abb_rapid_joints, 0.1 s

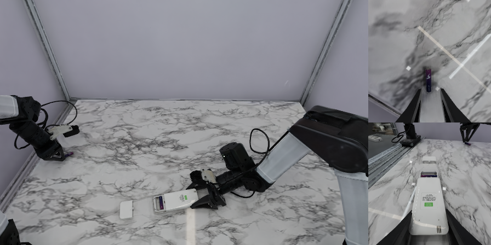R joints 44 120 45 32 -50 -36, 208 -26 12, -18 88 -45, 98 20 0, 54. L joints 15 111 70 -43 15 63, 363 447 25, 17 -23 -96, -75 -66 2, 32. Camera -166 2 638, 76 0 -65, 1 -100 1
T_ROB_R: MoveAbsJ [44.0,119.9,45.0,31.7,-49.6,-35.5], vmax, fine, tool0;
T_ROB_R: g_MoveTo 54.5;
T_ROB_L: MoveAbsJ [15.1,111.1,69.6,-42.7,15.1,62.5], vmax, fine, tool0;
T_ROB_L: g_MoveTo 31.8;

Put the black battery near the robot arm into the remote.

T_ROB_R: MoveAbsJ [44.2,118.8,44.8,30.5,-48.4,-35.6], vmax, fine, tool0;
T_ROB_R: g_MoveTo 13.5;
T_ROB_L: MoveAbsJ [15.5,112.2,68.8,-39.7,17.7,62.7], vmax, fine, tool0;
T_ROB_L: g_MoveTo 31.5;
